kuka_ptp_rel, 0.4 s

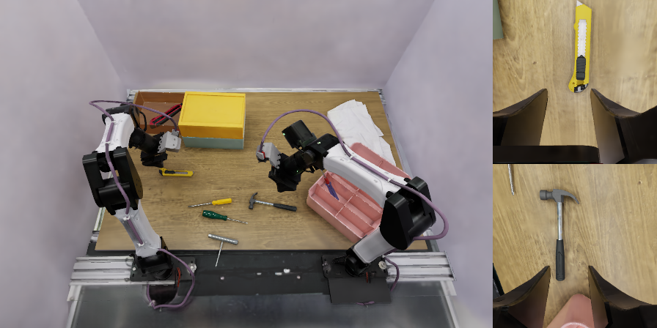R joints 34 90 70 -48 -26 -39, 244 -71 124, 3 56 -83, 98 -18 -8, 42. L joints 13 111 90 -74 31 107, 359 330 91, 4 -51 -86, -100 4 -7, 47. Camera -165 43 961, 50 -1 -87, -1 -100 0

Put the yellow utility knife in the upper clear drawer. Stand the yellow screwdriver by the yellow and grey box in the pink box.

R: PTP_REL {A1 5.48, A2 5.17, A3 -1.70, A4 13.11, A5 -3.20, A6 1.73}
R: GRIP(43.0)
L: PTP_REL {A1 -0.01, A2 0.27, A3 0.07, A4 0.01, A5 -0.04, A6 -0.03}
L: GRIP(47.3)
